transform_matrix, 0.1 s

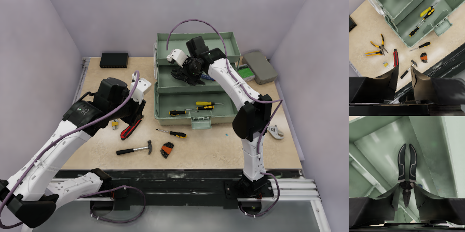R 469 -66 176, 44 35 -83, 85 -45 27, 38. L 240 153 245, 57 -38 -72, -60 -80 -5, 37. Camera -109 12 864, 48 0 -88, 0 -100 0
right matrix: 0.277 0.854 0.440 0.469 0.825 -0.446 0.347 -0.066 0.492 0.267 -0.829 0.176; gripper: 0.038
left matrix: 0.557 -0.600 0.574 0.240 -0.465 -0.798 -0.383 0.153 0.688 -0.054 -0.724 0.245; gripper: 0.037

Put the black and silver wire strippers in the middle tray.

right matrix: 0.264 0.859 0.440 0.476 0.821 -0.439 0.364 -0.067 0.506 0.265 -0.821 0.175; gripper: 0.000
left matrix: 0.559 -0.599 0.573 0.240 -0.464 -0.799 -0.382 0.153 0.687 -0.052 -0.725 0.244; gripper: 0.038
